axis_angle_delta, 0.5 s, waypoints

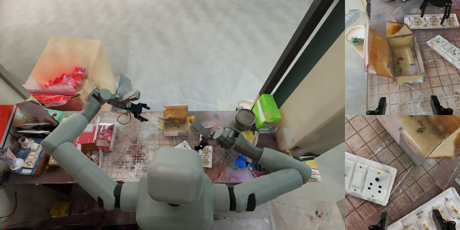R 346 -138 71, 28 35 -90, 82 -57 4, 69. L 471 165 176, -4 -79 -62, -100 7 -3, 69. Camera -122 2 1182, 51 2 -86, 2 -100 0

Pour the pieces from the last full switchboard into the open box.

right position: -0.3 -2.7 0.1; rotation: -0.05 0.13 -0.99 20.9; gripper: 7.0
left position: 0.0 0.0 0.1; rotation: 0.76 0.54 0.36 0.1; gripper: 7.0
